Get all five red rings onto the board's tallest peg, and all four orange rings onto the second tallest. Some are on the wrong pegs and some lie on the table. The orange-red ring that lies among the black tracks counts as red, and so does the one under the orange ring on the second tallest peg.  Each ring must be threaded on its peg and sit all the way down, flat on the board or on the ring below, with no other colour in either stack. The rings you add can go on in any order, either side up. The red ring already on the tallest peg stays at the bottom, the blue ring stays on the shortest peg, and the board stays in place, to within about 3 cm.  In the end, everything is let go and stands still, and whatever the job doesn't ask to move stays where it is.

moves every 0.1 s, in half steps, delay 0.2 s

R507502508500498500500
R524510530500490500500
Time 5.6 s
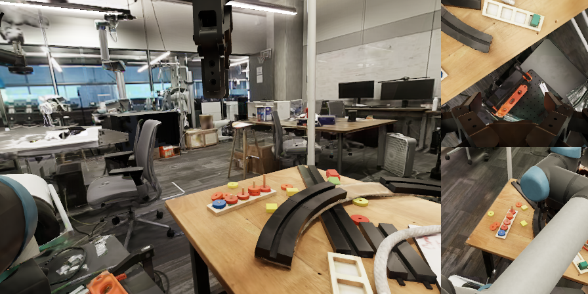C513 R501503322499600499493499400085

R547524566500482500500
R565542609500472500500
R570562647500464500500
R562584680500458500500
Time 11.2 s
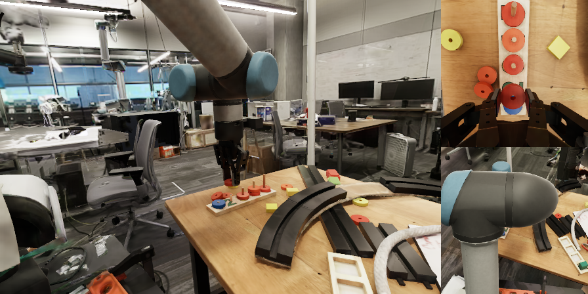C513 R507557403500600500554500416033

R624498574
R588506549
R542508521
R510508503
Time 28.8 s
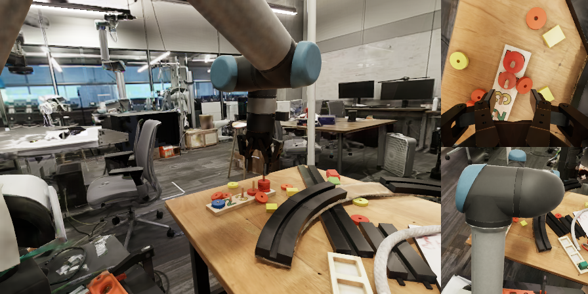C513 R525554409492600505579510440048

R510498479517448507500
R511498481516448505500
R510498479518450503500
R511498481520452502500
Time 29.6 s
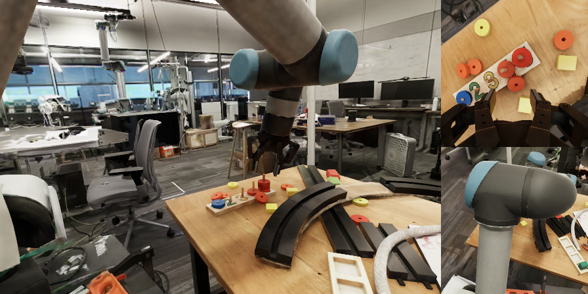C513 R529553403480596518598521501048

R505498490512474499500
R503500492510482499500
R502500494506490500500
R500502494
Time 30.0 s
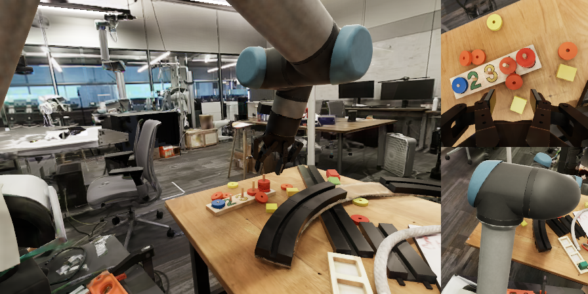C513 R530552401477595523596518522048

hold
hold
hold
hold
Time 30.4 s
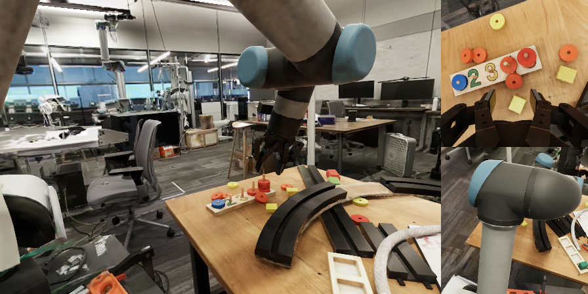C513 R531552400476594524595518525048

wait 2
R496528506
R485578517
R480600522
R483568513
R492526505
R496506500
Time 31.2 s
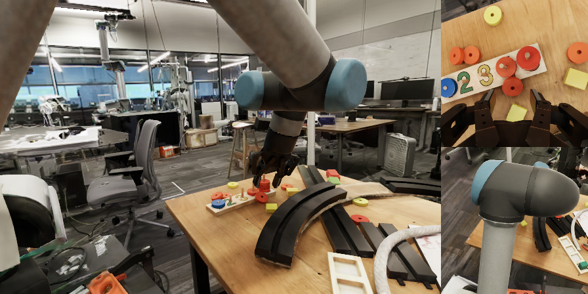C513 R529563403476594524595517525048

R498506502
R498506500
R498506500
R498504500
hold
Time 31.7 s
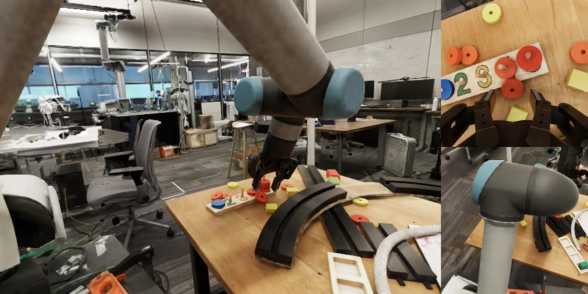C513 R528565403476594524595518525048

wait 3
R498504502
R498508504
R498508504
R498508502
R498508502
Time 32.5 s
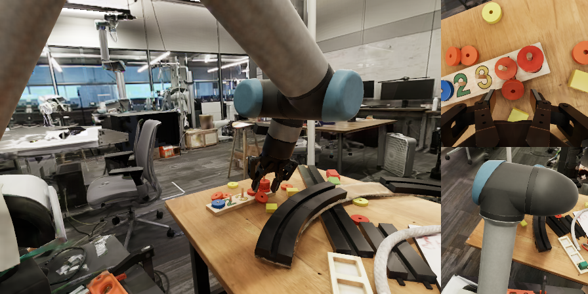C513 R528566403476594524595518525048

R496510502
R496510502
R496510502
R498510502
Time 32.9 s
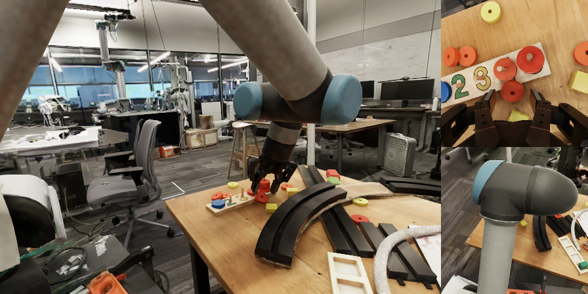C513 R528567404476594524595518525048

R498506500
R498506500
R496506500
R496506500
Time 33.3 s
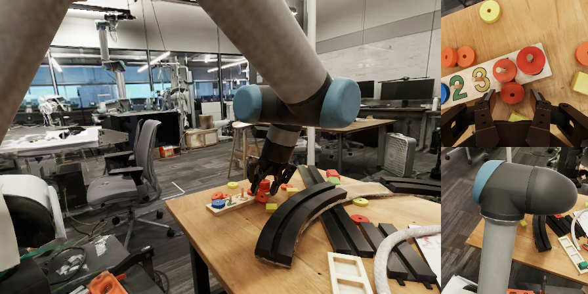C513 R527568404476594524595518525048

R496506500
R498506500
R498508500
R498508500
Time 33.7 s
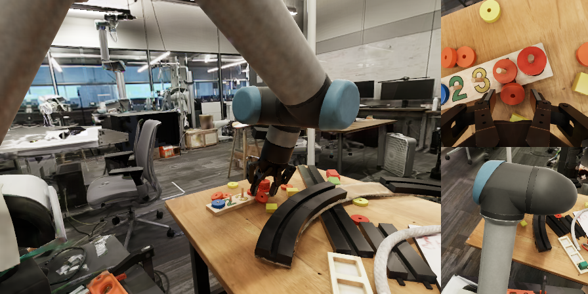C513 R527569404476594524595518525048

R498506500
R496506500
R496506500
R496508500
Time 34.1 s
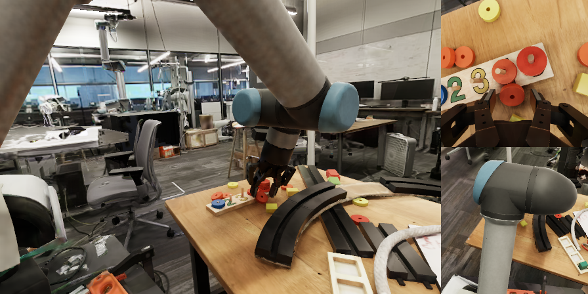C513 R527570405476594524595518525048

R498506500
R498504500
hold
hold
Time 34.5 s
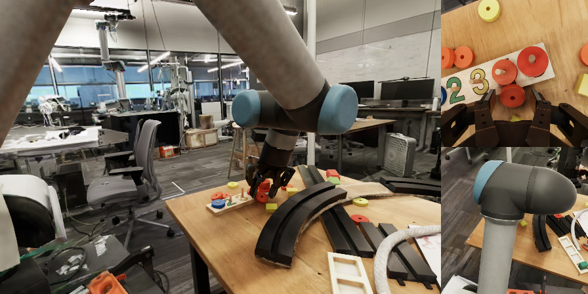C513 R527571405476594524595518525048

hold
R500500500500500500469
R500500500500500500469
R500500500500500500471
R500500500500500500484
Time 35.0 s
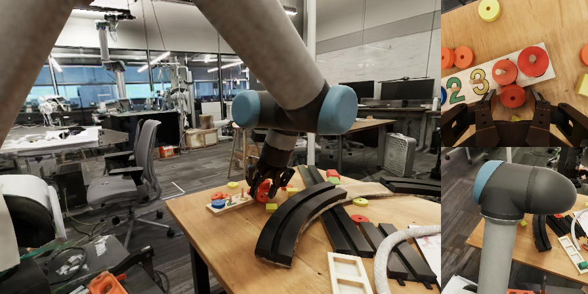C513 R526571405476594524595518525040

R500500500500500500483
R500500500500500500483
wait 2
R508460495
R515386487
R519354482
R513398487
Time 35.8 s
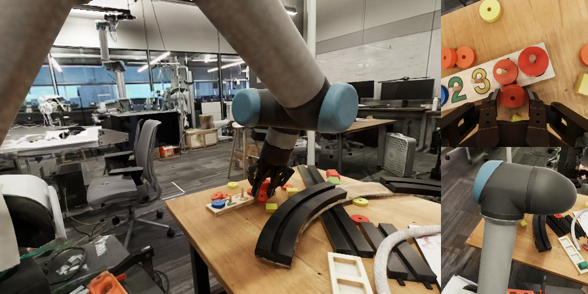C513 R527567404476594523595518525034

R508462495
R506492500
R506492500
R506492500
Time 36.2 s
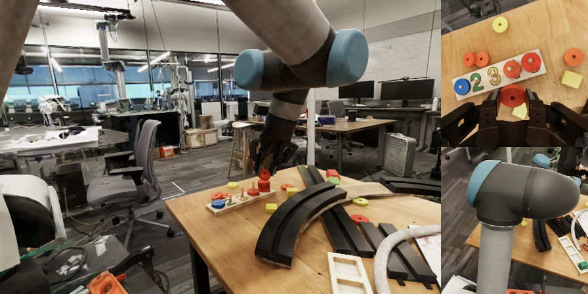C513 R528553402475594523595519525034

R506492500
R504494500
R502496500
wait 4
R500500500498500502490
R498502500496506502490
R494504502492512505490
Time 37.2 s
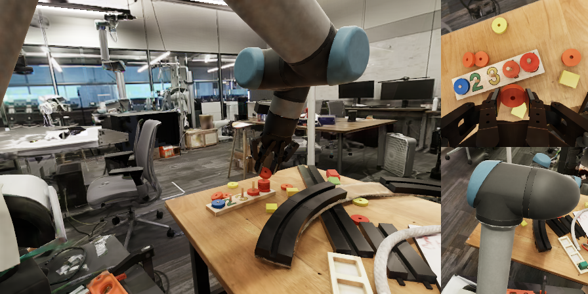C513 R529552402476594524595518525034

R488510505488520505490
R484514505483526507490
R482518505479534510490
R481520508477538510490
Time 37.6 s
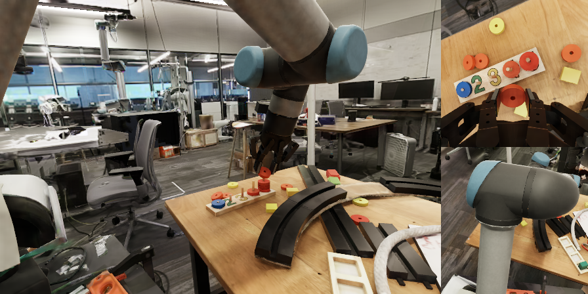C513 R528552403476595521596521516034

R477520508475542510490
R475522508473544508490
R475522508469546508490
R473524508468548506490
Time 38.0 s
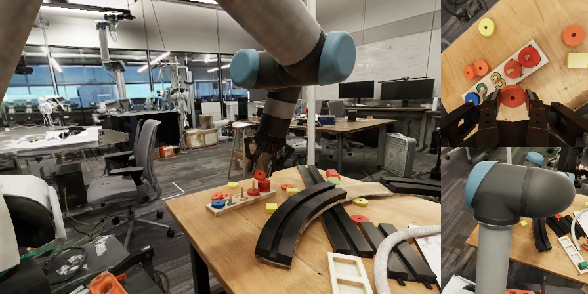C513 R525554404475596513596527489034

R473522508468548505490
R472522506470550502490
R474520506470548500490
R474522506470546500490
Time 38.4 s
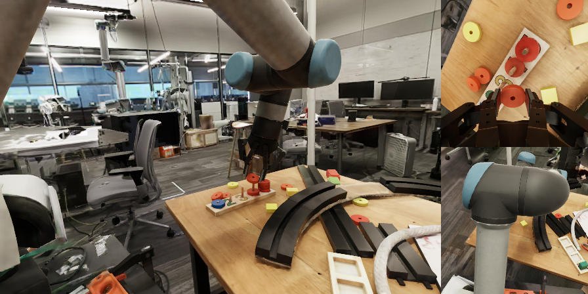C513 R521557405474597503587524456034

R476520506472542498490
R476518506474540498490
R478516504478536496490
R482514503480530496490
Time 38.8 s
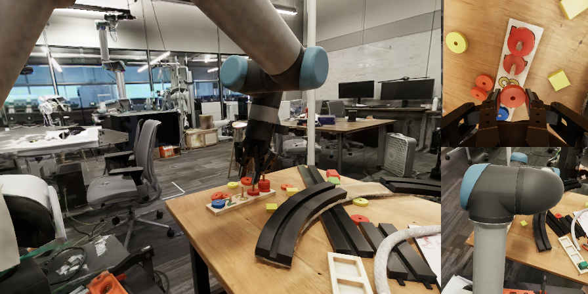C513 R517559406475597493570513430034

R484514503484524495490
R488512503488518497490
R490512501492512499490
R494510500496506500490
